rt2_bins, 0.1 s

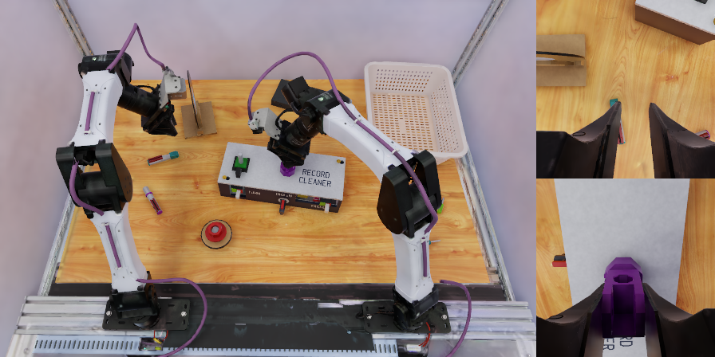R 368 -24 138, 7 49 -87, 99 -15 0, 30. L 431 265 187, 14 -69 -72, -98 -20 1, 27. Camera -171 17 974, 50 1 -87, 1 -100 0

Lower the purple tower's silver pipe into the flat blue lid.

0 127 127 126 128 129 127 255 128 128 128 128 128 128 172
